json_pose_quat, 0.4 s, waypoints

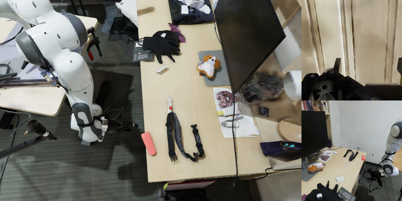R 486 -277 -142, 84 22 -50, 50 5 86, 88. Camera 638 -613 919, -8 44 -89, 98 18 0
{"arm": {"position": [0.486, -0.277, -0.142], "rotation": [0.289, 0.557, 0.663, 0.409], "gripper": 0.088}}

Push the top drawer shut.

{"done": true}
